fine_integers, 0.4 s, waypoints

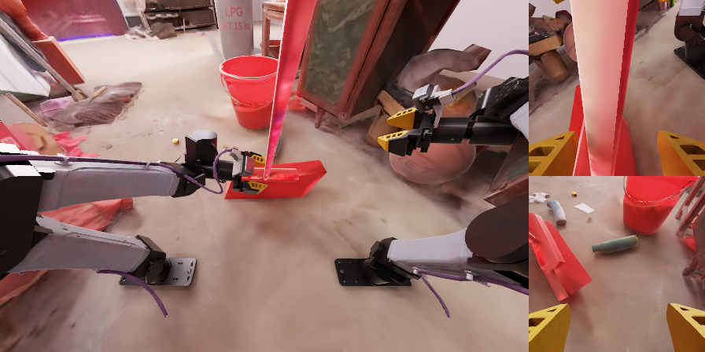R 287 -320 298, 60 68 -42, 79 -58 20, 70. L 222 7 184, 2 -98 -20, -93 5 -37, 57. Camera -77 9 549, 63 -1 -78, 0 -100 1
28736,-32046,29762,-20652,-12167,-14622,6995,22177,691,18435,11382,-16512,13744,5654

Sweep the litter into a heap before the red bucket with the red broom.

27504,-32355,29423,-21473,-10039,-12768,7015,23100,-1055,19857,11108,-16543,14329,5610
